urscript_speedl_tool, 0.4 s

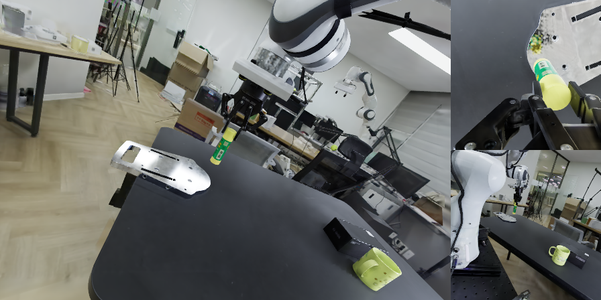R 91 136 494, 1 100 1, -97 0 25, 31. Camera 318, 19 35 92, 88 -48 0

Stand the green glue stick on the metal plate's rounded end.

speedl(in_tool([0.004, 0.053, 0.072, 0.00, 0.00, 0.00]), a=5)
rq_move(255)
